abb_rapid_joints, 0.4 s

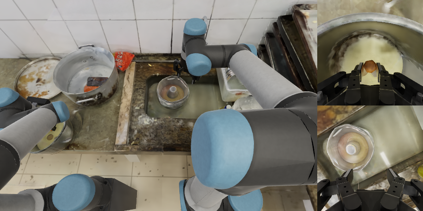R joints -177 -82 108 -116 -90 33, 506 -123 185, 0 0 -100, -50 -87 0, 65. L joints -159 -92 138 -136 -90 30, 286 536 80, 1 0 -100, -15 -99 0, 26. Camera -29 -19 885, 48 3 -88, 2 -100 -2
T_ROB_R: MoveAbsJ [-177.2,-81.9,107.9,-116.2,-90.3,32.6], vmax, fine, tool0;
T_ROB_R: g_MoveTo 64.9;
T_ROB_L: MoveAbsJ [-158.5,-92.0,137.9,-136.3,-90.2,29.9], vmax, fine, tool0;
T_ROB_L: g_MoveTo 25.8;

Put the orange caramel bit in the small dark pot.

T_ROB_R: MoveAbsJ [-172.5,-65.9,103.3,-127.6,-89.8,33.2], vmax, fine, tool0;
T_ROB_R: g_MoveTo 65.0;
T_ROB_L: MoveAbsJ [-158.3,-85.1,140.8,-145.7,-90.2,30.0], vmax, fine, tool0;
